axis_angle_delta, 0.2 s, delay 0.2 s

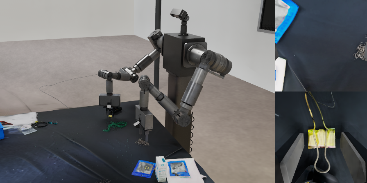R 507 -118 20, 1 0 -100, 92 -40 0, 35. L 458 429 121, 2 3 -100, 1 -100 -3, 80. Camera 946 1677 872, -32 -88 -34, -94 34 0

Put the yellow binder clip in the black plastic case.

right position: -0.1 -0.1 -0.3; rotation: -0.19 0.90 -0.40 0.5; gripper: 1.9
left position: 0.1 0.1 0.1
